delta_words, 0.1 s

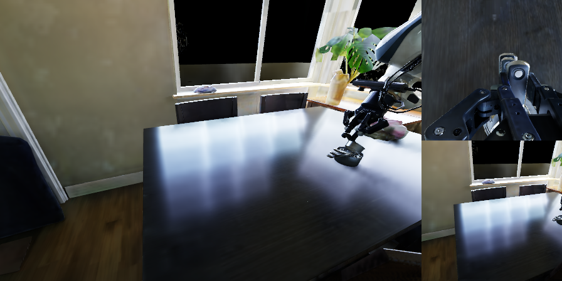R 505 262 552, -57 79 -22, -32 3 95, 25. Camera 382, 0 45 89, 100 0 0

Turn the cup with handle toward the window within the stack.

R left 14 down 33 near 4 tipaway 3 ccw 1 tipright 6 close 25
